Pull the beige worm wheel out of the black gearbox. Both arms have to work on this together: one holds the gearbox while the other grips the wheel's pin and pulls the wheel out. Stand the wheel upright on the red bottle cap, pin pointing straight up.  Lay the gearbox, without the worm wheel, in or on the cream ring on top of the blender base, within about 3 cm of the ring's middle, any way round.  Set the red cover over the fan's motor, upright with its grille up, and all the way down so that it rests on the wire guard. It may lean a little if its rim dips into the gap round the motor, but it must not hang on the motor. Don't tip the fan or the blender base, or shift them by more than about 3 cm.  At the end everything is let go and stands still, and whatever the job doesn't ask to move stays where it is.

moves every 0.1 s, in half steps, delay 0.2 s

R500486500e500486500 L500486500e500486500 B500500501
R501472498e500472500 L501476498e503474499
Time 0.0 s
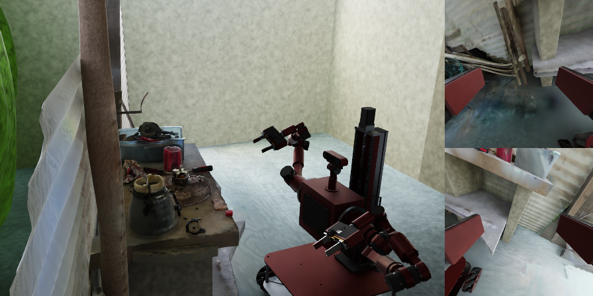C520 R551719851412534466456468584092e620742938 L595747618415540465475529593092e671739571 E500499

R501470498e502464501 L503470499e503464499
R503464499e502460501 L503466499e503460499
R503464499e502462501 L501468498e503464499
R501468498e501462503 L501470498e503462497
R500462500e501460503 L503466499e503460497
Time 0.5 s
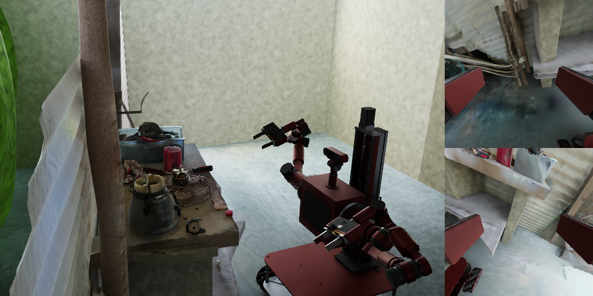C520 R551712851412534466456468584092e619736937 L595740618415540465475528593092e671733571 E500499

R501462498e502462501 L503466499e503462499
R501468498e501462503 L501470498e501462496
R503464499e501460503 L501466498e501460496
R503464499e502462501 L503466499e503462499
R501468498e501462503 L503470499e501462496
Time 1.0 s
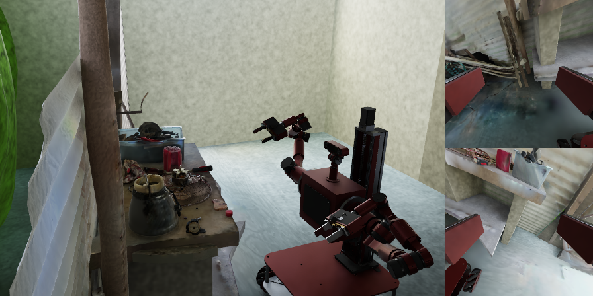C520 R551703851412534466456468584092e619727937 L595731618415539465475529593092e671724571 E500499

R503462499e501458503 L501468498e501460496
R501464498e501460503 L501468498e503462497
R501464498e502462501 L503466499e503464499
R501466498e501462503 L503468499e501462496
R503464499e501460503 L501466498e503460497
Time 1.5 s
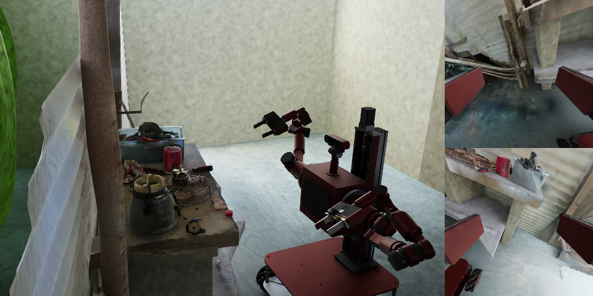C520 R551695851412534466456468584092e619718937 L595722618415540465475529593092e671716571 E500499

R502464501e502462501 L501466498e503464497
R500468500e501462503 L503470499e501462496
R501464498e501458503 L503466499e503460497
R501464498e502460501 L503466497e503462497
R501468498e501460503 L503470499e501462496
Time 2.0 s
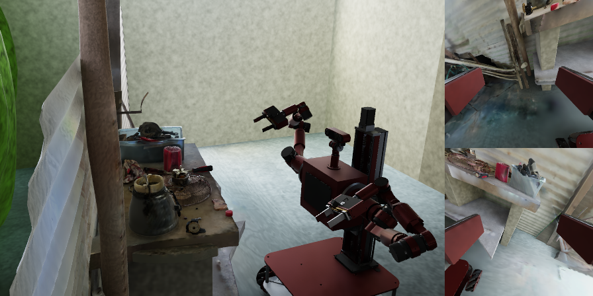C520 R551686851412534466456468584092e619710937 L595713618415540465475529593092e671707571 E500499

R503464499e501458503 L501468498e501458496
R503464499e502460501 L501466498e503460497
R501462498e502462501 L503466499e503464499
R501466498e502462501 L503470499e501462498
R503464499e501460503 L501466498e503460497
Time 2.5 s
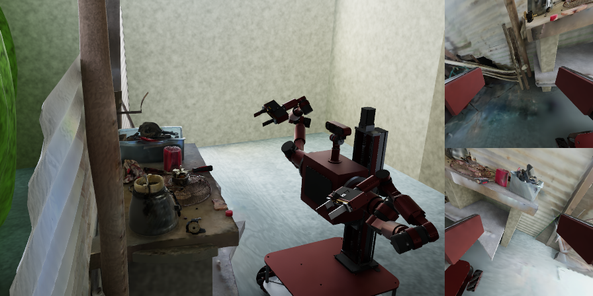C520 R551677851412534466456468584092e619701937 L595704618415540465475529592092e671698571 E500499

R503464499e502462501 L501466498e503462499
R501464498e502464501 L503468499e503464499
R500468500e501464503 L503470499e503464499
R502464501e501460503 L501466498e503460497
R503464499e500462500 L501466498e503464499
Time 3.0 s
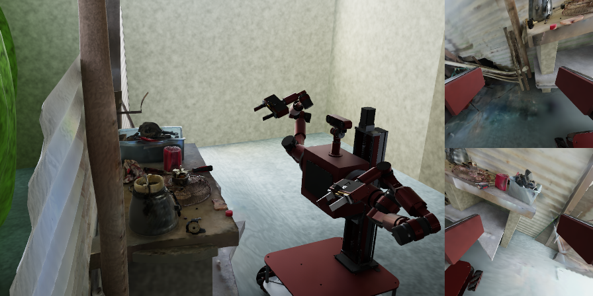C520 R551669851412534467456468584092e619692937 L595696618415540465475529593092e671690571 E500499

R501468498e502462501 L503468499e501462498
R501464498e502458501 L503466499e503460497
R501464498e502460501 L501468498e503462499
R501468498e501460503 L503470499e501462496
R503462499e501458503 L503468499e501458496
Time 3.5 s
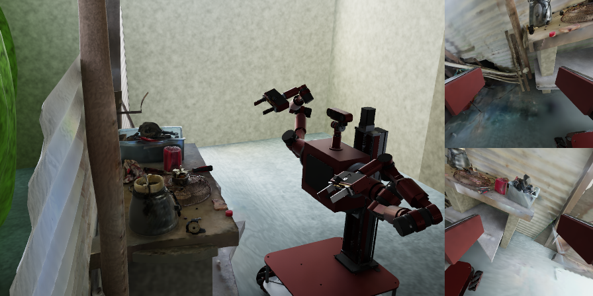C520 R551660851412534466456468584092e619684937 L595687618415540465475529593092e671681571 E500499

R503464499e502460501 L501466498e503462499
R501464498e502462501 L501466498e504464500
R501466498e502462501 L503470499e503464499
R503464499e501460503 L503466499e501460498
R500464500e502462501 L501468498e503464499
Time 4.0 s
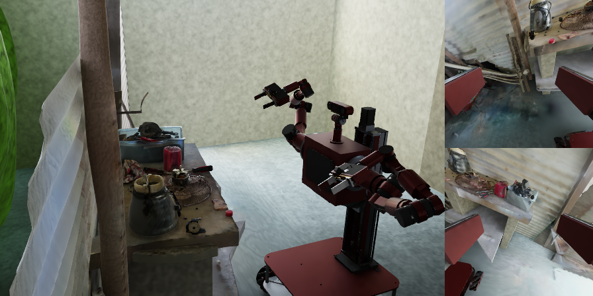C520 R551651851412534466456468584092e619675937 L595678618415540465475529593092e671672571 E500499

R500468500e501462503 L501470496e503464497
R503464499e501458503 L503466499e501460496
R503464499e502460501 L503466499e503462499
R501468498e501460503 L501470498e501462496
R501462498e501458503 L501468498e501458496
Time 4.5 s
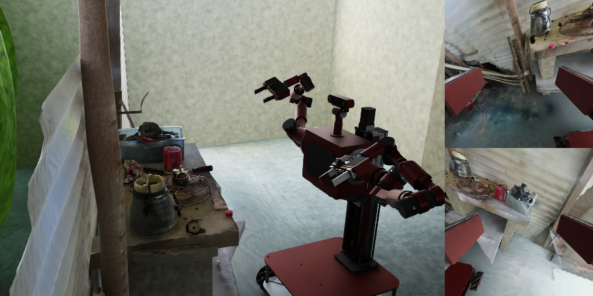C520 R551642851412534466455468584092e619666937 L595670618415540465475528593092e671664571 E500499

R501464498e502460501 L503466499e503460499
R503464499e502462501 L503466499e503464499
R501468498e502462501 L501470498e503462499
R501462498e502460501 L501468498e503460497
R503462499e502462501 L503466499e503462499
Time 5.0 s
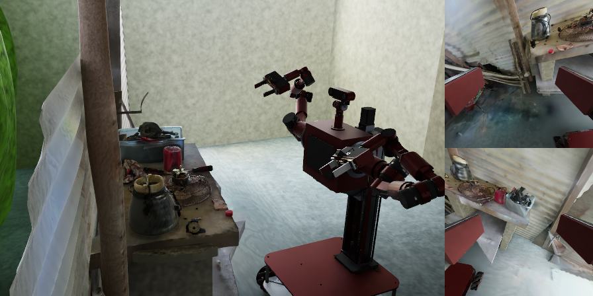C520 R551634851412534466456468584092e619657937 L595661618415540465475529593092e671655571 E500499

R503464499e500464500 L503466499e503464499
R500468500e501464503 L501470498e501462498
R500464500e501460503 L501468498e503460497
R503464499e502462501 L503466499e503462499
R503464499e501462498 L503466499e503466499
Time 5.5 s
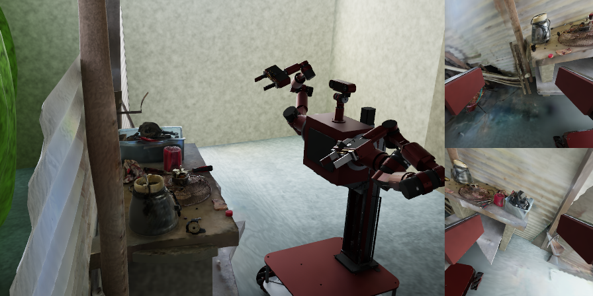C520 R551625851412534467456467584092e619648937 L595652618415540465475529593092e671646571 E500499

R501480498e502474501 L501482498e503476499
R501490498e502486501 L501494498e503488499
Re502496501 Le503496499
Re502496501 Le503496499
Re502496501 Le503496499
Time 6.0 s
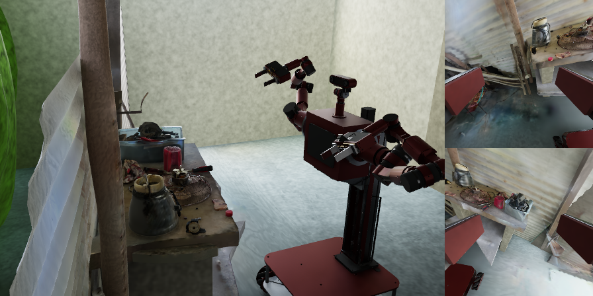C520 R551619851412534466456468584092e619643938 L595647618415540465475528593092e671640571 E499502

Re499496502 Le503496499
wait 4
E440682
E440682
E478637
E498566
E499516
hold
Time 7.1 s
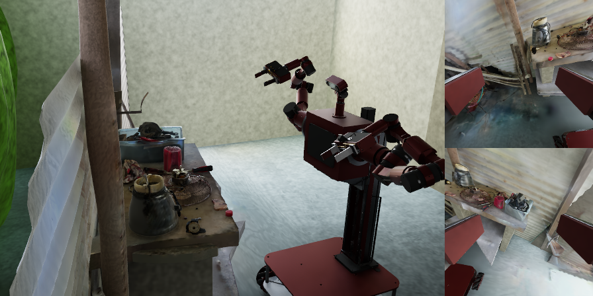C520 R551619851412534466456468584092e619643937 L595647618415540465475528593092e671640571 E488532

hold
B505502501
B509504501
B514505500
B517507500
B518507500
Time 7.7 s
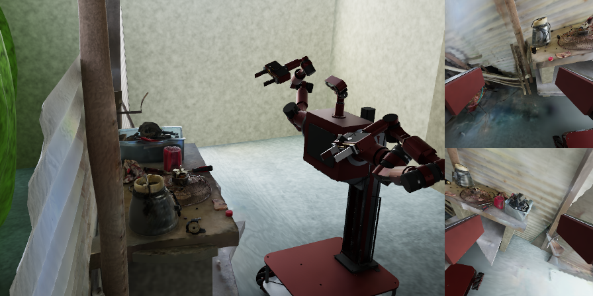C520 R550619850412534466456468584092e619643937 L595647617415540465475528593092e670640570 E488535

B518508500
B518508501
B518508501
B518508500
B518507500
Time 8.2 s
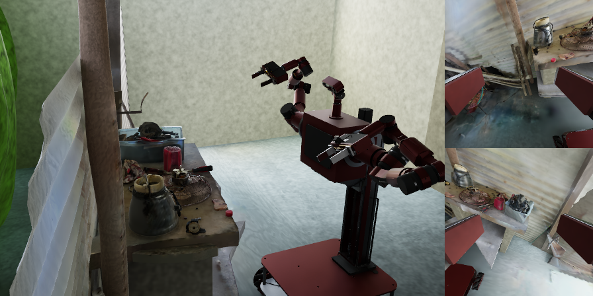C520 R546619846412534466456468584092e614643933 L590647613415540465475528593092e666640566 E488535

B518507501
B518507500
B518508500
B518508500
B518508500
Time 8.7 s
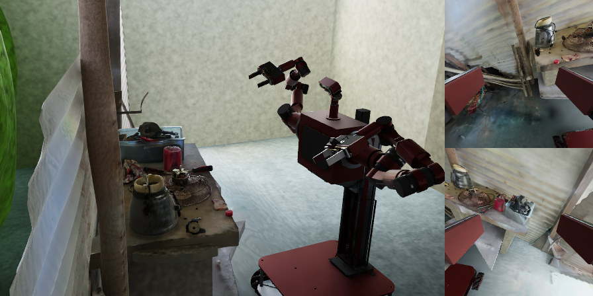C520 R541619842412534466456468584092e609643928 L585647609415540465475528593092e661640562 E488535

B518508500
B518508501
B518508501
B518507500
B518507500
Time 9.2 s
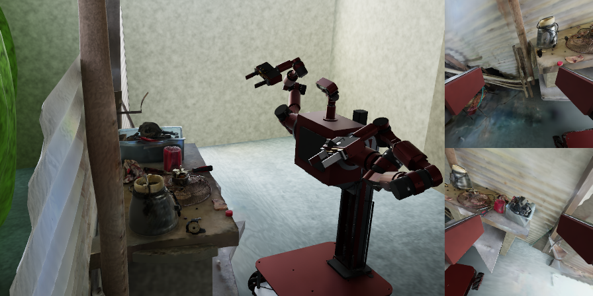C520 R536619837412534466456468584092e605643924 L581647604415540465475528593092e656640557 E488535

B518507501
B518508500
B518508500
B518508501
B518508500
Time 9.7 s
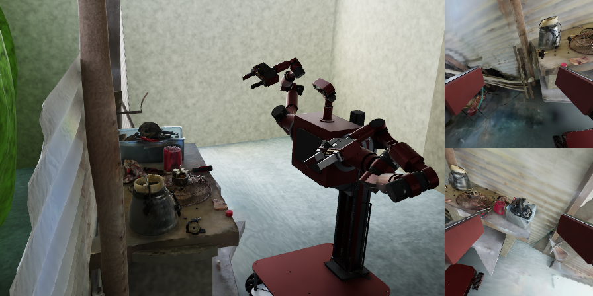C520 R532619833412534466456468584092e600643920 L576647600415540465475528593092e652640553 E488535

B518508500
B518508501
B518507500
B518507500
B518507501
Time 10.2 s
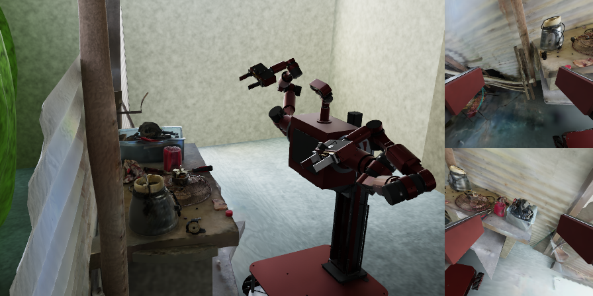C520 R527619829412534466456468584092e595643915 L572647595415540465475528593092e647640549 E488535

B518508501
B518508500
B518508500
B518508501
B518508500
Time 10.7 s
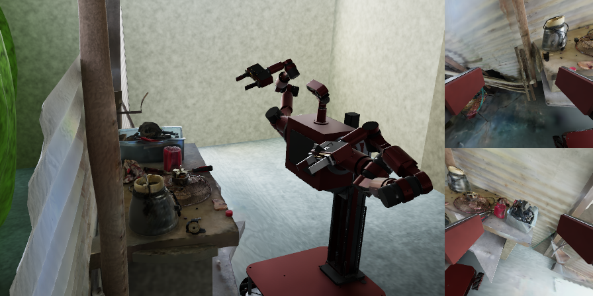C520 R522619824412534466456468584092e591643911 L567647591415540465475528593092e643640544 E488535

B518508500
B518508501
B518507501
B518507500
B517507500
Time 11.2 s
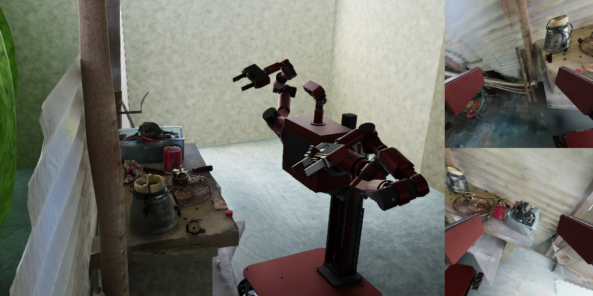C520 R518619820412534466456468584092e586643906 L562647587415540465475528593092e638640540 E488535

B517508501
B517508500
B518508500
B518508501
B518508501
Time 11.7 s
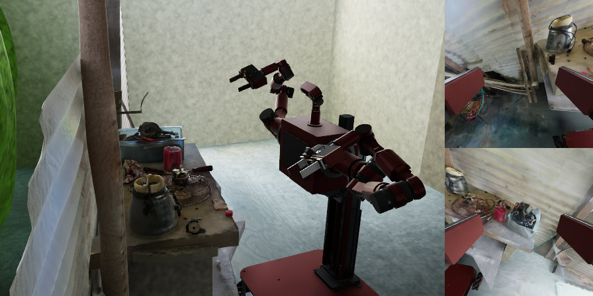C520 R513619816412534466456468584092e582643902 L558647583415540465475528593092e633640536 E488535

B518508500
B518507500
B518507501
B518507501
B518508500
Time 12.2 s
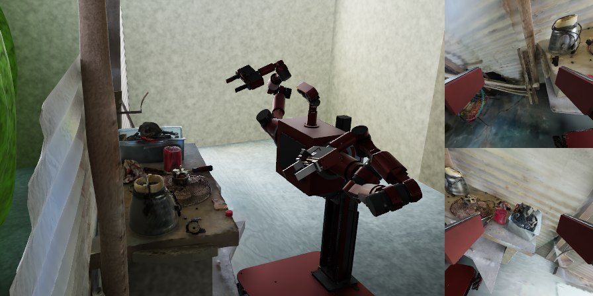C520 R509619811412534466456468584092e577643898 L553647578415540465475528593092e629640531 E488535

B518508500
B518508501
B518508500
B518508500
B518508501
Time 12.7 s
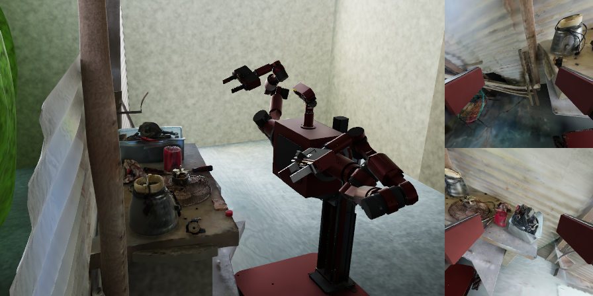C520 R504619807412534466456468584092e572643893 L549647574415540465475528593092e624640527 E488535

B518507501
B518507500
B518507500
B518508501
B518508500
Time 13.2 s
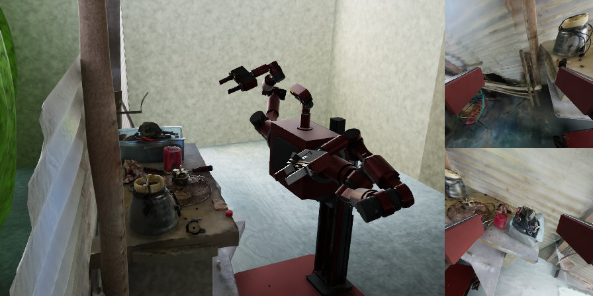C520 R499619803412534466456468584092e568643889 L544647569415540465475528593092e619640522 E488535

B518508500
B518508501
B518508500
B518508500
B518508501
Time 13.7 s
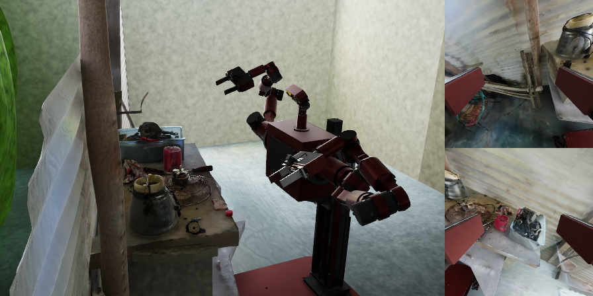C520 R495619798412534466456468584092e563643885 L539647565415540465475528593092e615640518 E488535

B514506500
B509504500
hold
hold
hold
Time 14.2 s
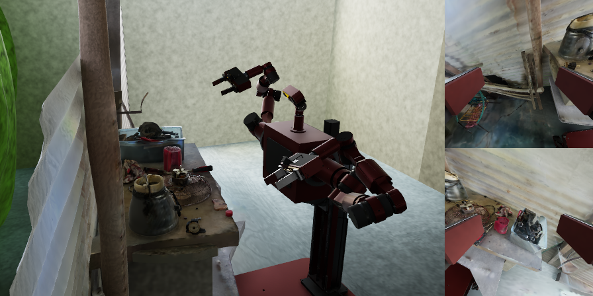C520 R491619795412534466456468584092e559643881 L535647561415540465475528593092e611640515 E488535

hold
R496504489501500496500 L489506506503500494500
R490510478501502492500 L477512514504502487500
R480520454505504485500 L450528530509504473480
R473530434506506477500 L430542543513504462480
R464540417507508469500 L416552552514506452495
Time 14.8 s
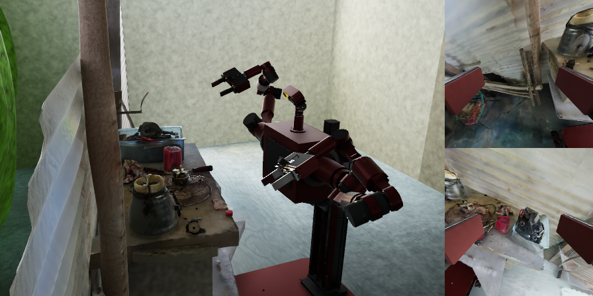C520 R489621791413538467455470584092e560636878 L532649563418547467478528593085e606638516 E488535

R458546403508508465500 L405558559517508446500
R457548397508508465500 L402560562518508444500
R458548399510508465500 L402558562517506446500
R457550399510508463500 L404560563517508446500
R457548399510508465500 L404558563517508446500
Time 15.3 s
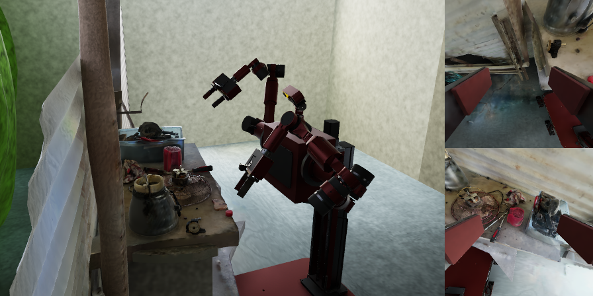C520 R479632767427564476453479586092e558603856 L507663578448583481495519598073e579630528 E488535

R458548399508508465500 L408558561517506450500
R457546399508508465500 L411560560516504452500
R458548399508508465500 L426566552510504463500
R459550398508508463500 L438572544508502475500
R458548399508508465500 L456568533504504489500
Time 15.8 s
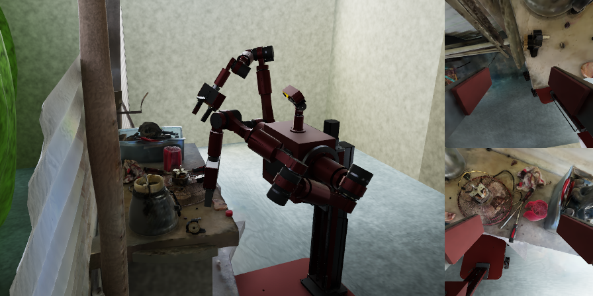C520 R467644739450586486454488588092e536580821 L482679593491600497507503600073e549631550 E488535

R458546399508508465500 L468562523
R459550398508508463500 L479542515
R459550398508508465500 L486526508
R467544411507506469500 L493512503
R469534422505506472500
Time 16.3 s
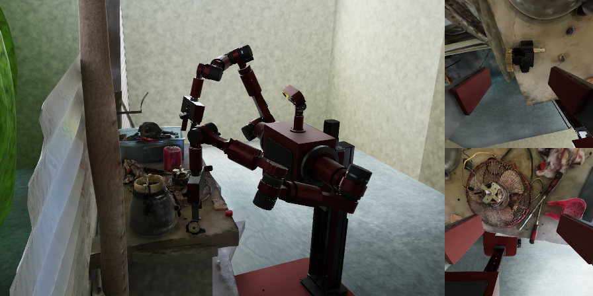C520 R456656712481598495459496591092e507581786 L473694600500600500508500600073e538639560 E488535

R479526446503504480500
R485518467502504488500
R496508485
R501502494
hold
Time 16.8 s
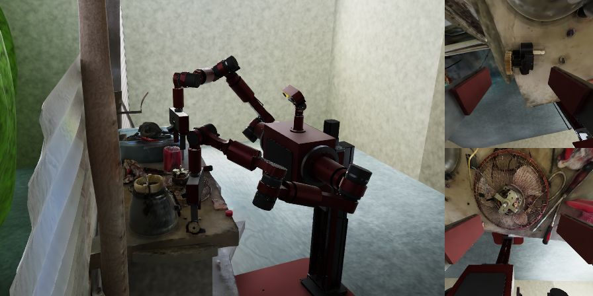C520 R450663697500600500463500593092e491593764 L472695600500600500508500600073e537640561 E488535

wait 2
L500508500
L500516500
L498528500500498498500
L498538500
L500538500
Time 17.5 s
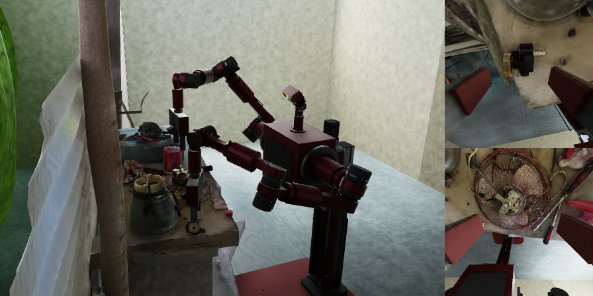C520 R450663697500600500463500593092e491593763 L472698600500600500508500600073e537641561 E488535

L502536500
L500524500
L500514500
L500506500500498500460
L500502500498498500460
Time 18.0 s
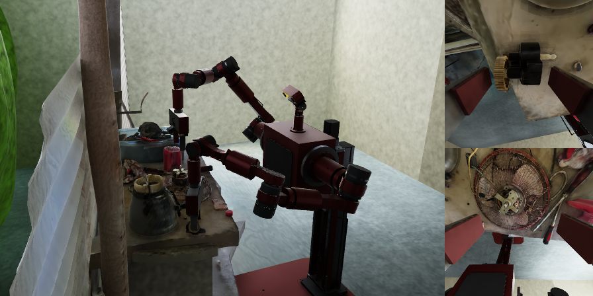C520 R450663696500600500463500593092e491593763 L472706600500600500508500600073e536646559 E488535

L500500500500500500476
L500500498500500500477
L500500500500500500477
hold
hold
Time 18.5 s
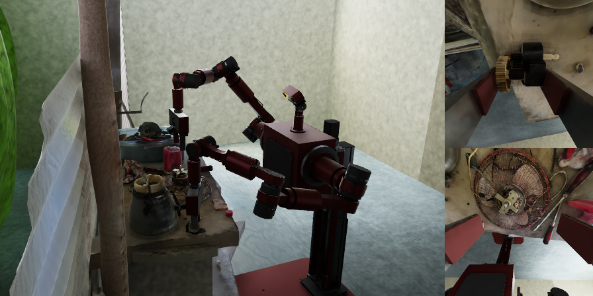C520 R450663696500600500463500593092e491593763 L472707600500600500507500600049e536646559 E488535

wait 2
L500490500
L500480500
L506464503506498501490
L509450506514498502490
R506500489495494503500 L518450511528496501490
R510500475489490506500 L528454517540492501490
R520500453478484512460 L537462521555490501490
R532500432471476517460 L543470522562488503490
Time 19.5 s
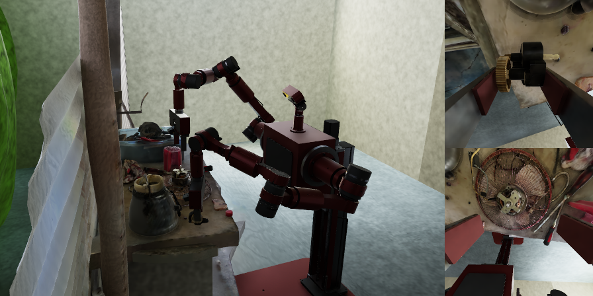C520 R451664695499600498460502592092e491592764 L475697602500599515504485599049e540645553 E488535

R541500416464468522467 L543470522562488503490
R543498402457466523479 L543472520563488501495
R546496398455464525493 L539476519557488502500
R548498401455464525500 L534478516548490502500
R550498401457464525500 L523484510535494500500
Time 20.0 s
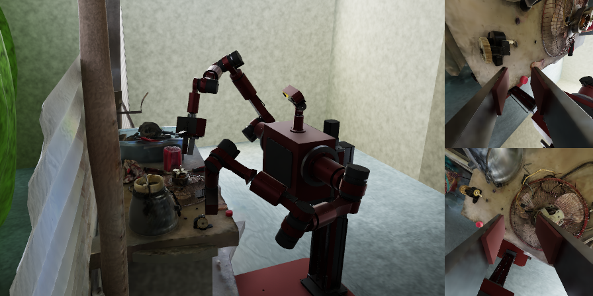C520 R461664672486592463435520574037e496587773 L486688609494575566496434575027e555661532 E488535

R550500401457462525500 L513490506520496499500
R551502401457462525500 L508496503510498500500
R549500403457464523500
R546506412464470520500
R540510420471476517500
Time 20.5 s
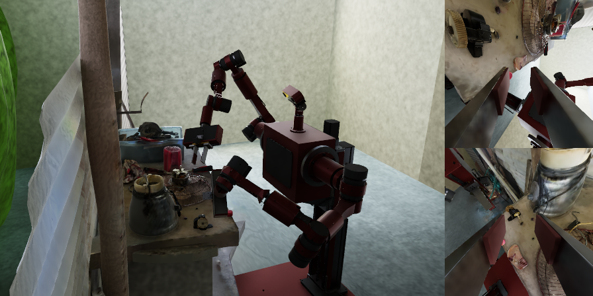C520 R474663645487564424410524536036e500586772 L491685611490558581493418557026e564673525 E488535

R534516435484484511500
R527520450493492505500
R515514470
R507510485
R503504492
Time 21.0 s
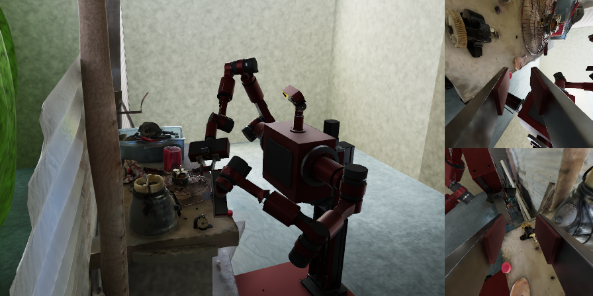C520 R483667627494548412403519517036e512586752 L491685611490558581493418557026e564673525 E488535

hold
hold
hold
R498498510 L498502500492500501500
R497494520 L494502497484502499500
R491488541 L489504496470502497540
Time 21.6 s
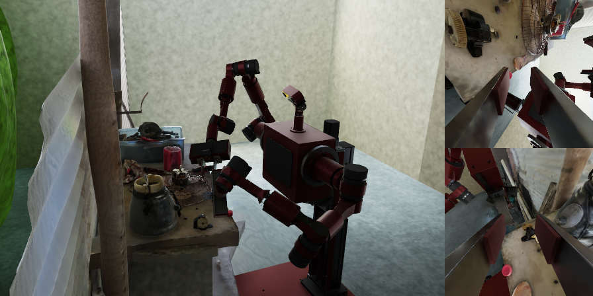C520 R483667626494548412403519517036e513586751 L491685611490558581493419558026e563672526 E488535

R488482559 L485506495458502497540
R487480563 L481506495446504497522
R487480565 L477506492438504495506
R490486545 L477504494436506495500
R493490527 L479504494436506495500
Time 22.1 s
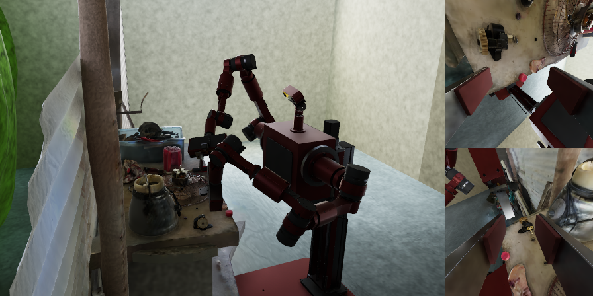C520 R481664639494548412403519517036e510583762 L487687610495584554493446584071e554656535 E488535

R498494514 L479512494444504496500
R497496504 L478518498452502498500
L480526499468502498500
L484530499482502497500
L488524500492500499500
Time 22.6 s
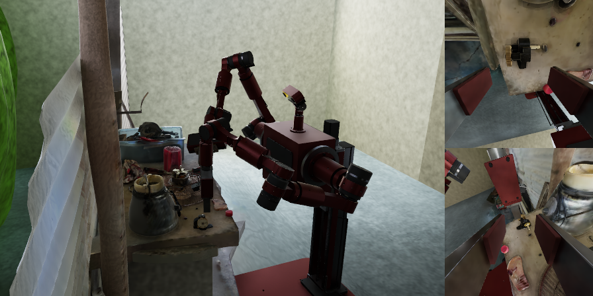C520 R479662644494547412403519517036e508582769 L481691608499600506495494600072e541638556 E488535

L493516503
L498508502
hold
hold
hold
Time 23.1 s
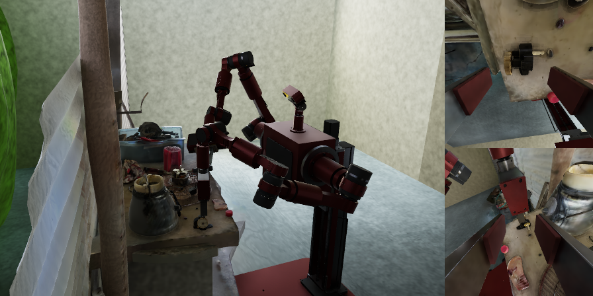C520 R479662644494547412403519517036e508582769 L479695608500600500495500600072e538638560 E488535

L498508498
L500514498
L500526498500498500500
L500538498
L500538498
L500534500500498500500
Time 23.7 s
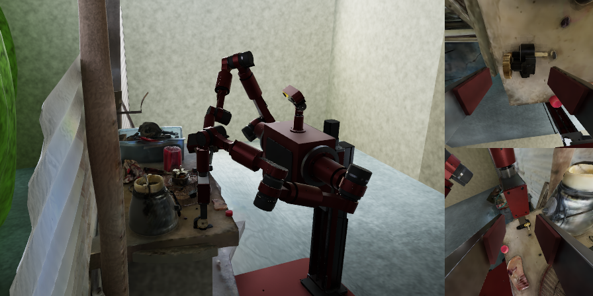C520 R479662644494547412403519517036e508582769 L479700608499600500494500600072e538640559 E488535

L500524500
L500516500
L500506500500500500460
L500500500500500500460
L500500500500500500476
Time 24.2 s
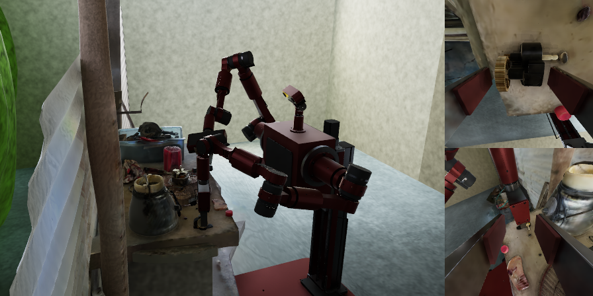C520 R479662644494547412403519517036e508582769 L479707608499600500493500600060e537644558 E488535

L500500500500500500477
L500498500500500500477
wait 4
L500492500
L500486500
L502472500502500498490
L502458500504500499490
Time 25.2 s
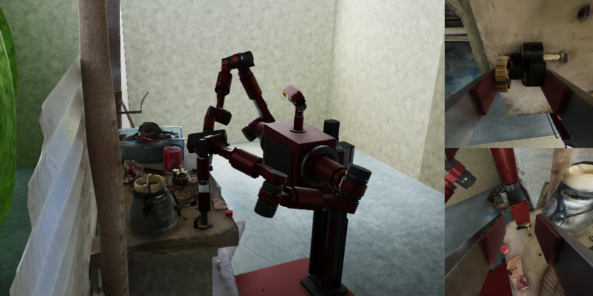C520 R479662644494547412403519517036e508582769 L479706608500600500493500600049e538644557 E488535

L506456503516500503490
L511456504528500505490
R501500496 L517464505540498503490
R501502492 L521472506550498505490
R506506479 L522476502552496505490
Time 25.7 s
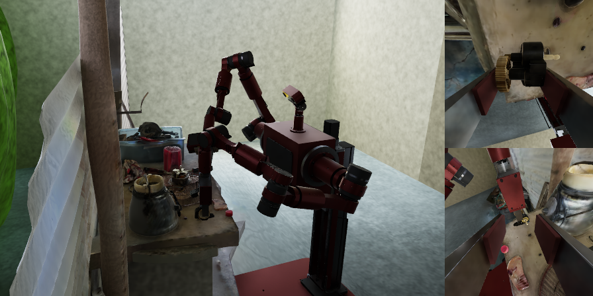C520 R479662644494547412403519517036e509582768 L481696608498599515492485599049e542644552 E488535

R508510467 L524478504554496503490
R510514451 L524476504556498504490
R512516441 L524478504554496503490
R511516445500498500500 L522480504546496504490
R511516449 L518484501542498503490
